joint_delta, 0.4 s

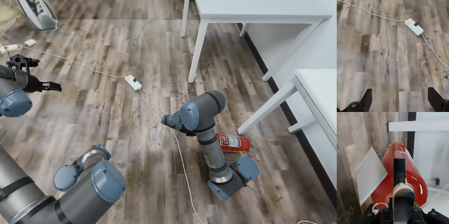R joints 120 -41 107 -90 -127 68, 303 -312 208, -32 -89 -34, -2 -35 94, 21. L joints -45 -54 -110 -86 71 42, 374 512 715, 47 1 -88, 0 -100 -1, 87. Camera -105 -12 1277, 51 -6 -86, -6 -100 3

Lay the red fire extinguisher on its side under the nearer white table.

R464484550455466480479
